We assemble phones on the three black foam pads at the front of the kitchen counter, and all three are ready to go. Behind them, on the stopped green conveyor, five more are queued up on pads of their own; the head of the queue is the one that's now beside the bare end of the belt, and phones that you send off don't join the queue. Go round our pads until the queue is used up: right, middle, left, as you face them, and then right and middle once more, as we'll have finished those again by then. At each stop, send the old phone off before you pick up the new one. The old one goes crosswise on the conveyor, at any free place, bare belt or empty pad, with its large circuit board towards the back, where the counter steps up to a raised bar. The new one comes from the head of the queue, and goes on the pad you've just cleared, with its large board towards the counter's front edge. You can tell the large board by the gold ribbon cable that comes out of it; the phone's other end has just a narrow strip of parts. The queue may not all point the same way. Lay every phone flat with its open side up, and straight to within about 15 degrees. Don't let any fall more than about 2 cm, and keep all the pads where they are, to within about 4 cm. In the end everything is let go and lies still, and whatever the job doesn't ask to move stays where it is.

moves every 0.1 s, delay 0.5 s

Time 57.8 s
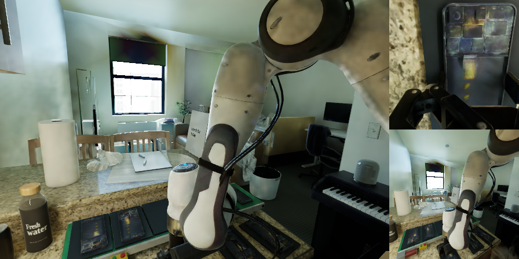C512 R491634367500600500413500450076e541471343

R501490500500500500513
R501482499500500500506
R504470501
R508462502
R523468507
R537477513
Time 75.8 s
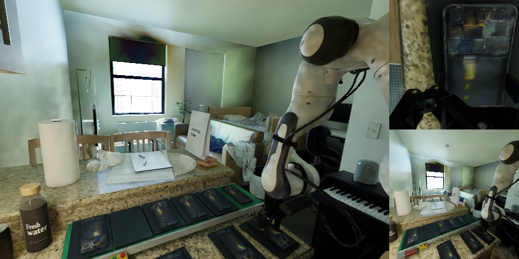C512 R575631414500600501415501447076e586466370

R497502499
hold
hold
hold
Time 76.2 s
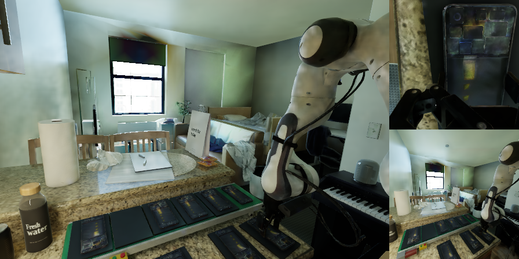C512 R574632414500600501415501447076e585467371

hold
hold
R499499499500500501514
R499499499500500500513
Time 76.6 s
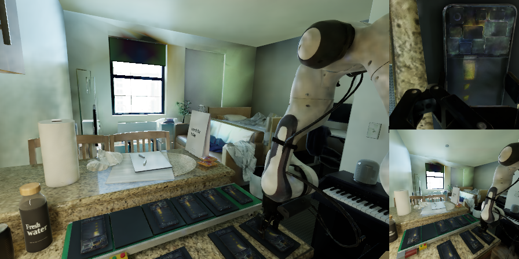C512 R573633414500600500415500447076e585467372

R500491499500500500513
R501484499500501500506
R498472498
R495461494
R484465484
R474472475498502499500
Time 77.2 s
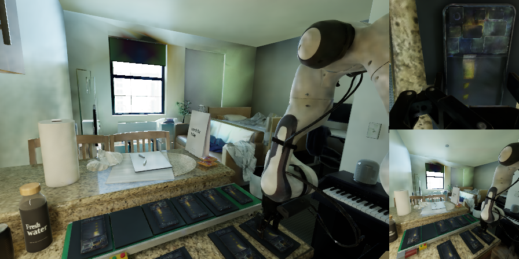C512 R573633414500600500416500446086e585467371

R456482464497503499500
R442490457497504499500
R436494456497505498500
R437495457497505498500
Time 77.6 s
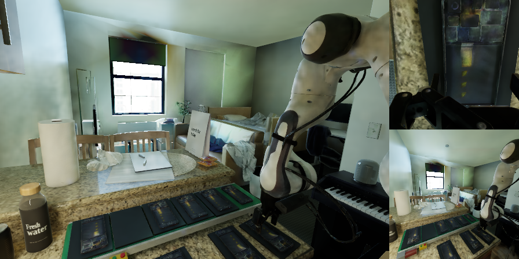C512 R570628416499600502415500447089e585464369

R451498466498505498500
R466502474498504498500
R486511485499503498500
R498520493499503497500
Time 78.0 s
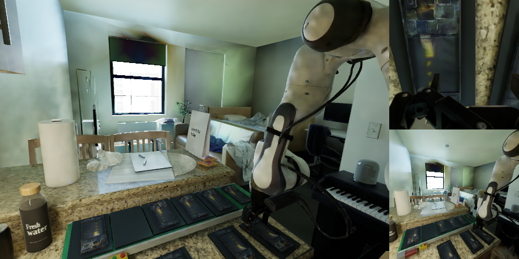C512 R556624408498600502414499448089e580460363

R505525499499502498500
R505528502
R503524503
R503519503
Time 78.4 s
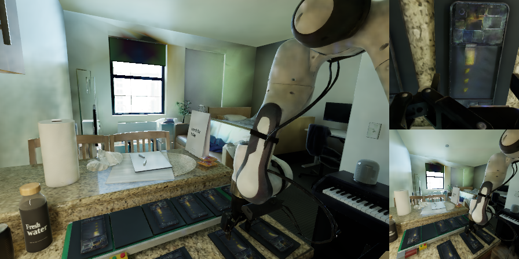C512 R538624398498600501413498451089e569461358

R502513503
R502508503
R502505503
R503503502
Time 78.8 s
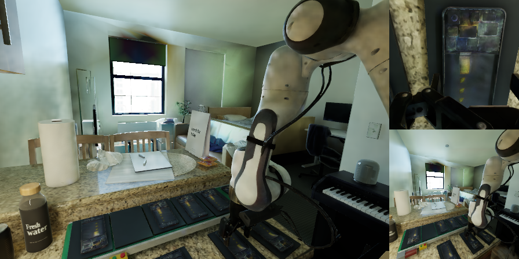C512 R538629396499600500412499452089e566464360

R503503502
R503503501
R501502501
hold
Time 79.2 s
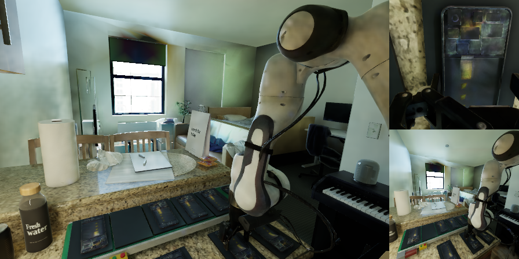C512 R538633396499600500412499452089e565467363

hold
hold
hold
hold
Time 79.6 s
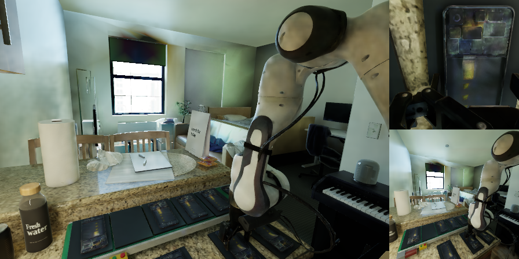C512 R538633397499600500412499453089e564467363

hold
hold
hold
R500500500500501500474
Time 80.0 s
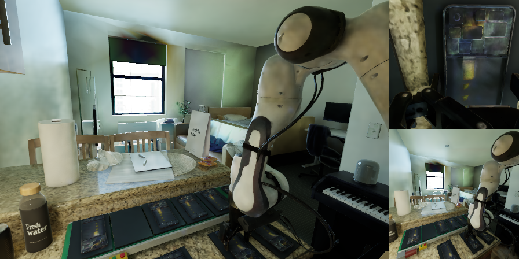C512 R538633397500600500412500453089e563467363

R500500500500501500474
R500499500500500500476
R500499499500500500486
R500490499500500500487
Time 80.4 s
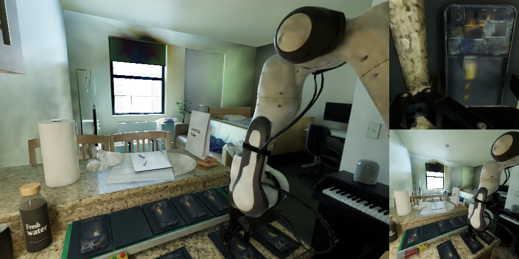C512 R538633397500600500412500452089e563467363

R500482499500500500487
R500458499
R500436498
R494428496499492499490
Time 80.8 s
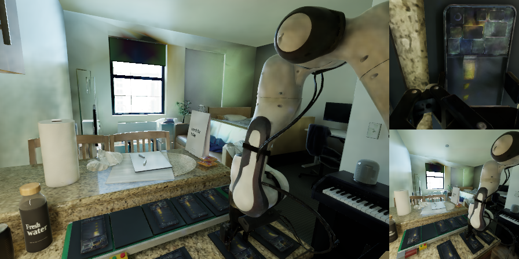C512 R538633397500600500412500452076e563467363

R489428493499485499490
R476446493499470499490
R466466493499459498490
R453483496499447498490
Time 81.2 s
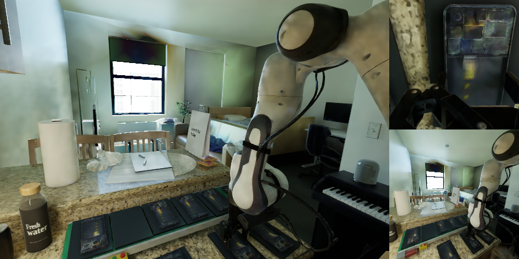C512 R537630399499600501412500452076e565465360

R443493502499439497490
R436498507499435497490
R432501511499433498490
R430503513499432498490
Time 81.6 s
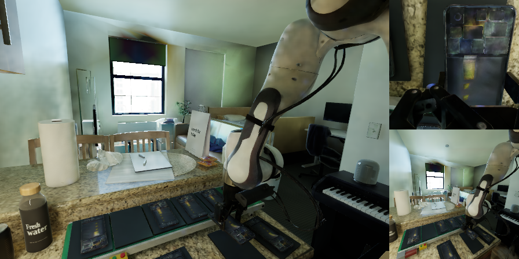C512 R530614399498600501422499437076e571455351

R429504515500431498490
R429504516500431498490
R428504516500431498490
R427504516500432498490
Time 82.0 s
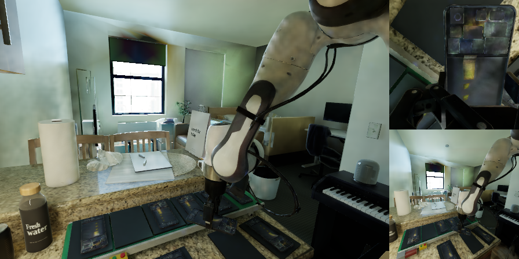C512 R512610397498600501473500404076e569456351

R426504517500432499490
R425503518500432499490
R425503519500432499490
R425503520500433499490
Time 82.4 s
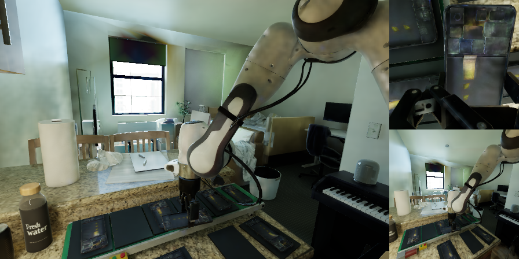C512 R491610399499600500543501409076e564463358

R425504519501434499490
R433507518501443499490
R441509516501451499490
R458516515501466499490
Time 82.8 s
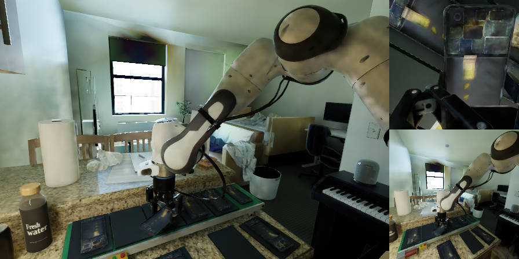C512 R469610400499600500591501460076e558474365

R471521515501477499490
R484522514501488499490
R492521514501494498490
R497515513502498498490
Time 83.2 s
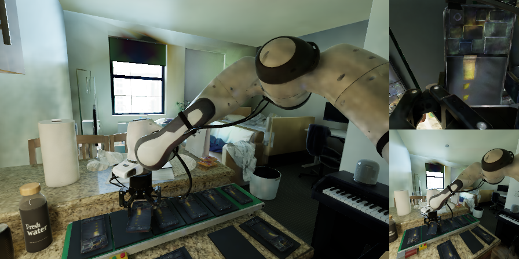C512 R449610402499600499597501524076e550488370

R498510512502499498490
R499505511503499498490
R499502510503499498490
R499501510503499499490
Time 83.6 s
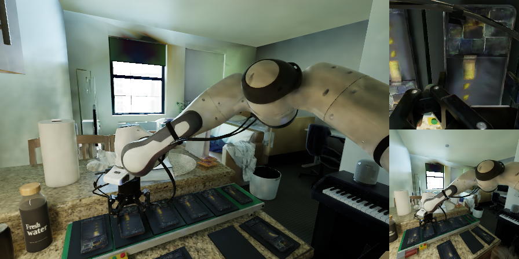C512 R441617403499600498588502547076e544499370

R500500510503500499490
R500500510503500499490
R500500510503500499490
R500500510503500499490
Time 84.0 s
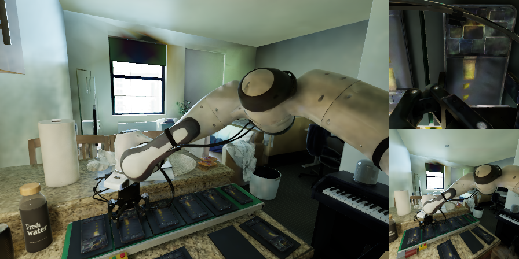C512 R440621403499600497588502548076e543503371

R500500508
R500500506
R501500504
R501499502
hold
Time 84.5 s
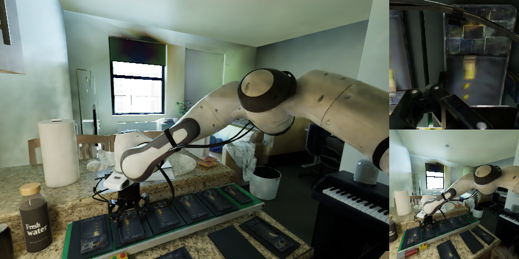C512 R440621404499600498587502548076e543504371

hold
hold
hold
hold
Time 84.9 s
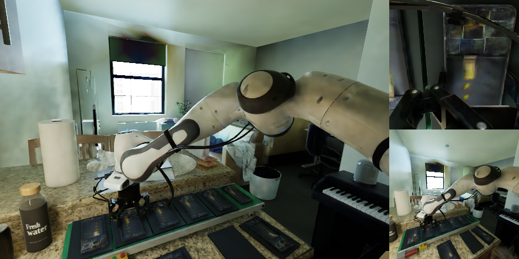C512 R440621406500600500587501549076e542505371

R500499499500500499514
R500499499500500499513
R500491499500500500513
R500483500500500500506
R500472499500503500500
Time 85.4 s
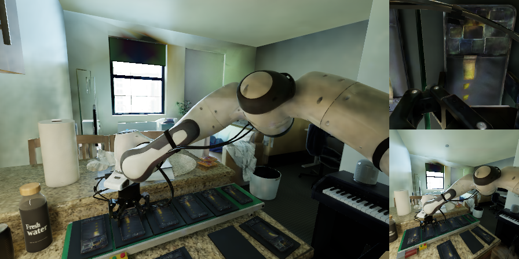C512 R440621406500600500588500548076e542505371

R501463497499506500500
R498468493498517500500
R497477489497526500500
R494488485496541500500
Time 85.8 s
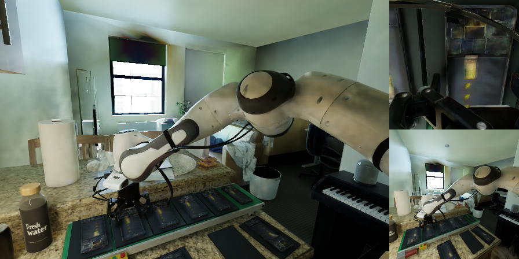C512 R440621406500600500588500548089e542504370

R491495483496551500500
R488498484497559500500
R485498485497563500500
R483497486498565501500
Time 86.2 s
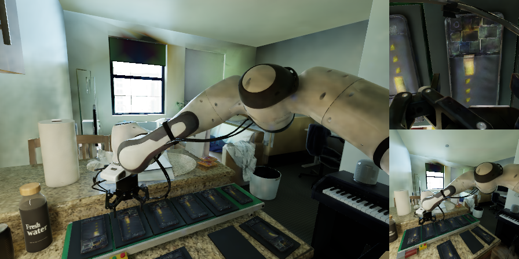C512 R438613407500600502592499539089e542501369

R482496488498566502500
R481496489499566503500
R482497490499567503500
R482497491499567503500
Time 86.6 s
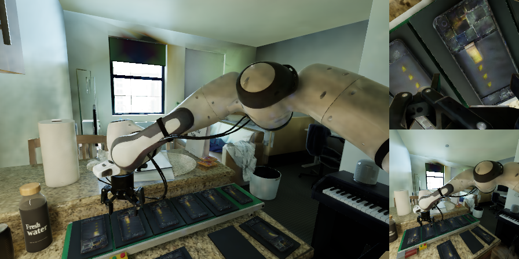C512 R435612402501600499599499488089e539500366

R483497491499567503500
R483498491500567504500
R483498491500567504500
R483499491500567504500
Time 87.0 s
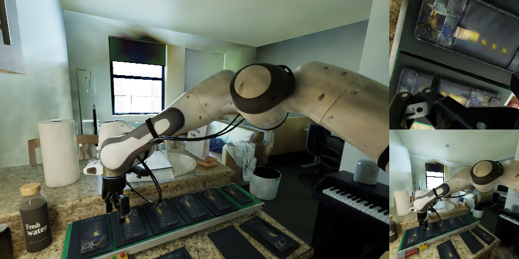C512 R429611397499600498570499429089e535501361

R484499491500567503500
R485499493500564503500
R485500494501561503500
R489505496500551503500
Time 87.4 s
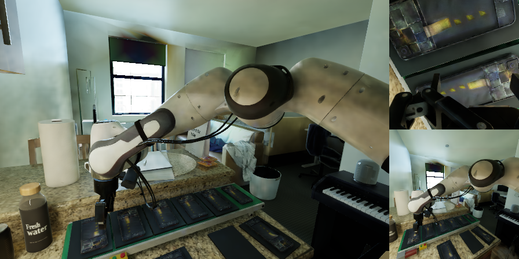C512 R423611394497600500509500400089e531501355

R492511498500542502500
R497523501499528501500
R500532503498518500500
R502535505498510500500
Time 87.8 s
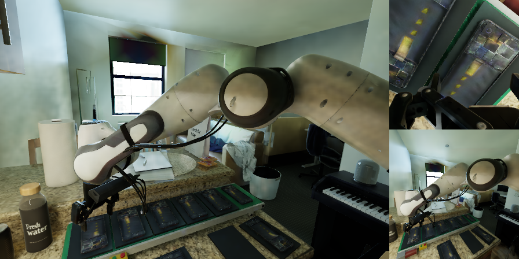C512 R418610390496600505445501417089e526501348

R503534506498505500500
R502527506498503500500
R500521505498502501500
R500514504
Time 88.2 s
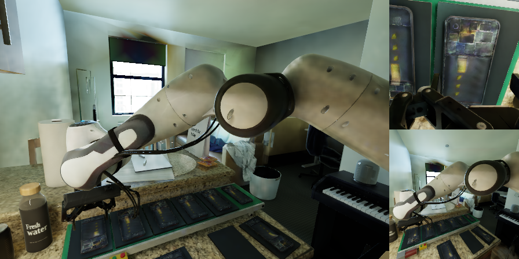C512 R414611387496600509417501445089e524504343

R500510504
R500508504
R501508504
R502509503
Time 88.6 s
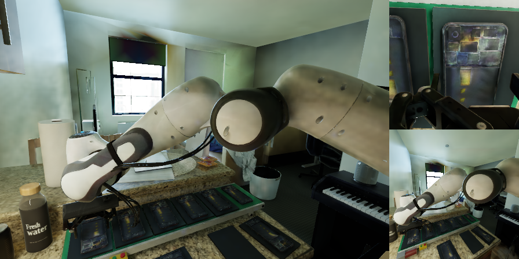C512 R415618387497600508414502449089e522509343

R502509503
R502508503
R501506503
R499503502
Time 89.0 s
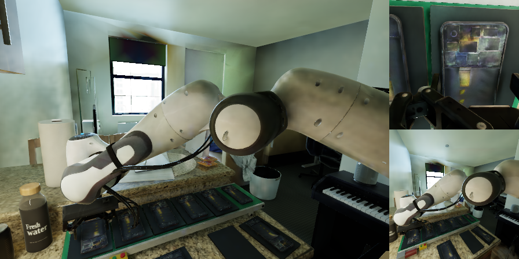C512 R415619388497600509414502449089e522510343

hold
hold
hold
hold
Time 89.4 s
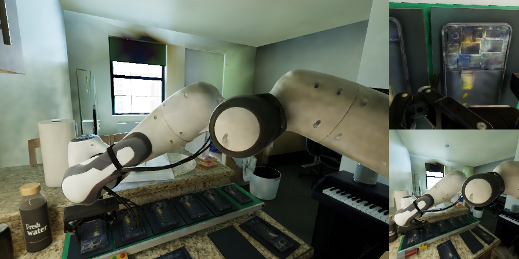C512 R415621388497600507413501450089e522511344

hold
hold
hold
hold
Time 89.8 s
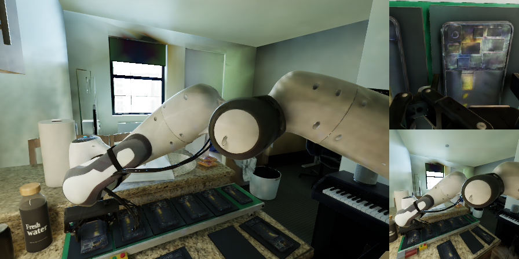C512 R415621388496600507413500451089e522512344

hold
R501500499500500500474
R501500499500500500474
R501499499500500500476
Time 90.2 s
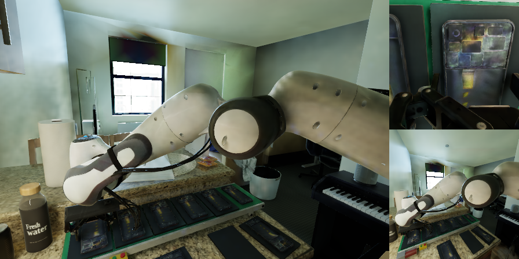C512 R415621389496600507413500450089e522512344

R501499499500500500486
R501491499500500500487
R501483499500500500487
R505471499
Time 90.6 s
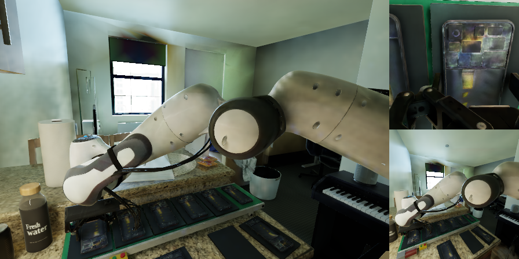C512 R415621389496600507413500450081e522512344

R511461500
R529465500
R545474499
R570484498
R588489497
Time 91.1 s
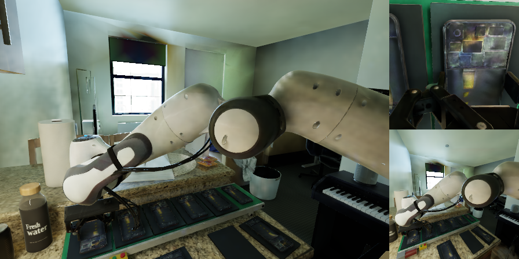C512 R414620389495600507413500450076e522511344

R603490496499501497490
R612488495499501497490
R616486494
R617484493
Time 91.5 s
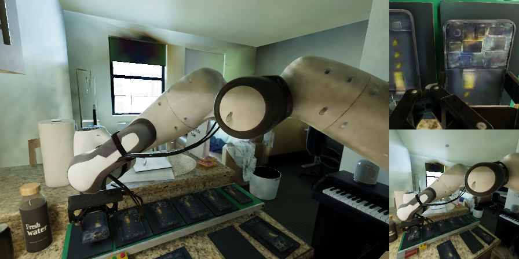C512 R418613390494600508413498450076e525501345

R616484493
R614484493
R612484494
R609484494
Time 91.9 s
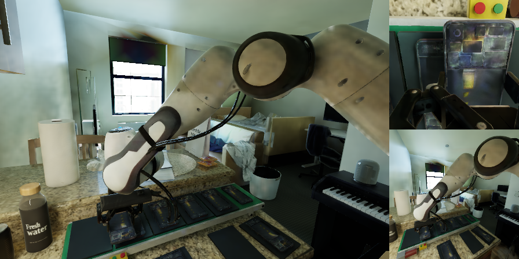C512 R440615392495600506413498451076e534484347

R607485495
R605485496
R604485496501500499490
R602485497
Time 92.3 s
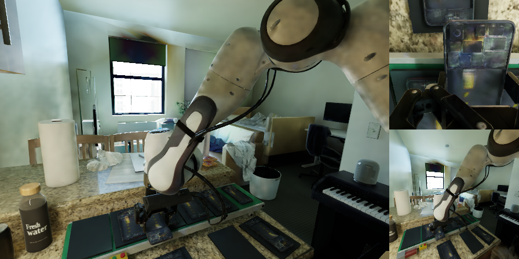C512 R470615393496600505413499451076e546469347

R596485497
R591486497
R574489497
R560493496
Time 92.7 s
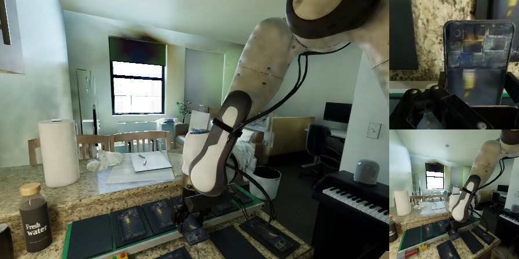C512 R500614393496600505413499451076e558460347

R537507496
R521520497
R510532498
R505542499
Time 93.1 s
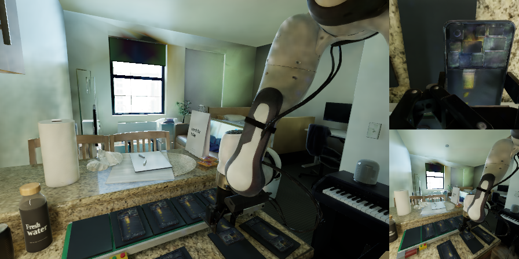C512 R527614394497600505412500452076e568454347

R502544501
R500541504
R498533506
R498525507
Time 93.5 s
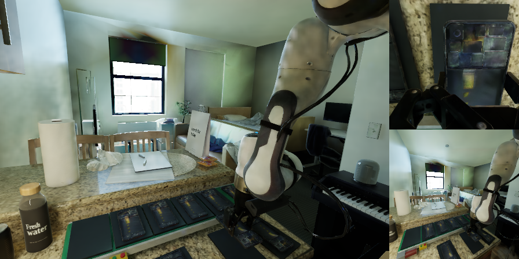C512 R539616393496600506412499452076e572454349

R498516507
R499510507
R499505507
R500502506
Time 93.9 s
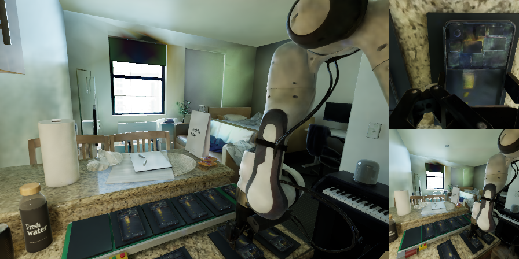C512 R541627391496600505412499452075e566462357

R500501506
R500501506
R500501506
R500501506
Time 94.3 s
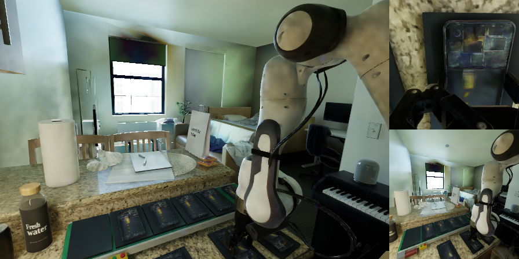C512 R540633392496600505412499452076e562467361

R499501505
R499500502
hold
hold
hold
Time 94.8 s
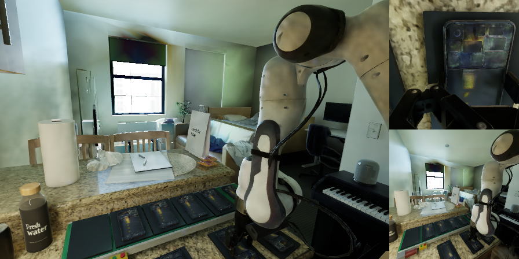C512 R540633392496600505413499451076e562467361

hold
hold
hold
R500499499500501500514
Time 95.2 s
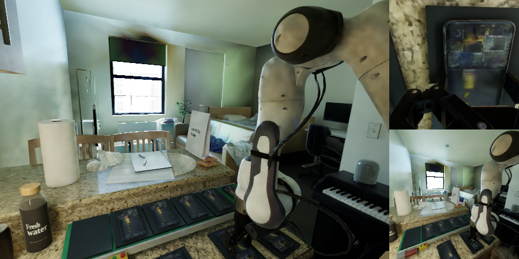C512 R540633393497600506413500451076e561467361

R500499499500501500514
R500493500500501500513
R501487499500500500506
R501468499
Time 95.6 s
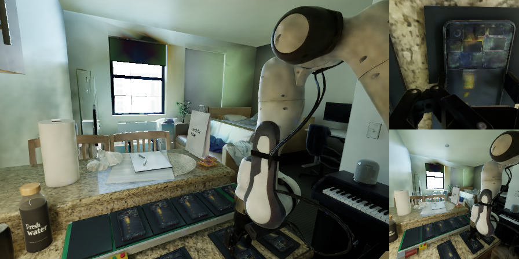C512 R540633393497600506413500451076e561467361

R501450499
R504436496
R506427493
R508436490
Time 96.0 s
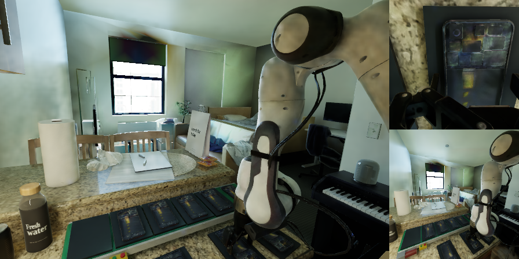C512 R540633393497600506412500452089e561467360

R511448489
R512468489
R511482489
R510492490498499498500
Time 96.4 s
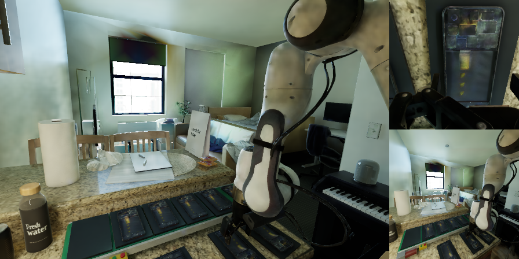C512 R538623396496600508412500452089e566460355

R509496492498499498500
R508497493498499498500
R507496494
R506496495
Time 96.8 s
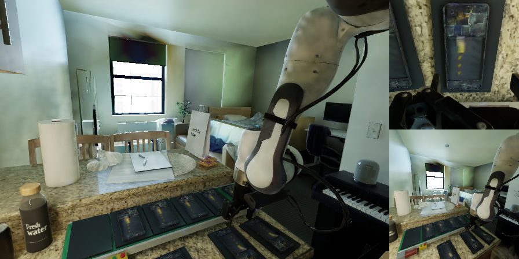C512 R538609395495600508412500453089e575450344

R504496497
R503497499
R501498499
hold
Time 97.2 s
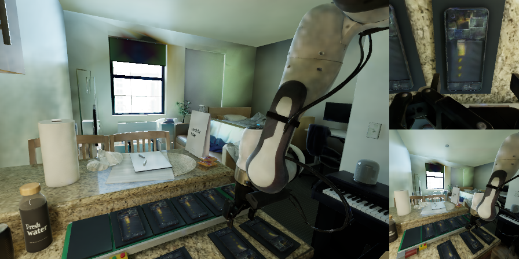C512 R539609394496600507412500453089e576449343

hold
hold
hold
hold
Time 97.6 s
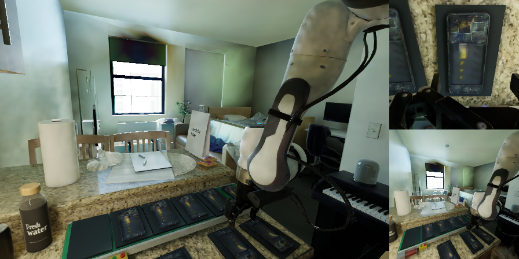C512 R540608393497600507412501452089e578449342

hold
hold
hold
hold
